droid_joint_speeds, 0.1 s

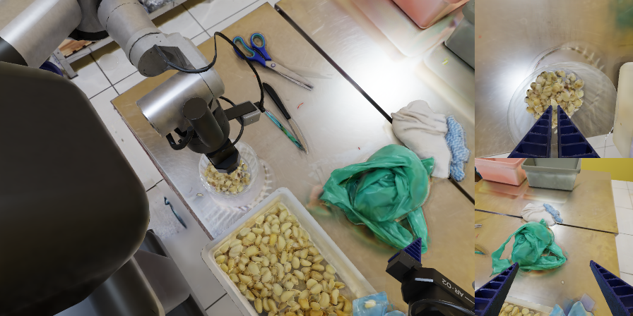R joints -19 -46 -29 -132 -60 92 -83, 439 -315 256, 79 23 -57, 28 -96 1, 103. L joints -65 52 -62 -129 63 84 -1, 292 61 59, 18 -17 -97, 0 -98 17, 9. Camera 166 -143 785, 20 26 -94, 82 -58 1

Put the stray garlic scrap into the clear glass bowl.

[0.00, 0.00, 0.00, 0.00, 0.00, 0.00, 0.00, 0.00, 0.00, -0.01, -0.02, -0.01, -0.04, 0.00, 0.00, 0.80]
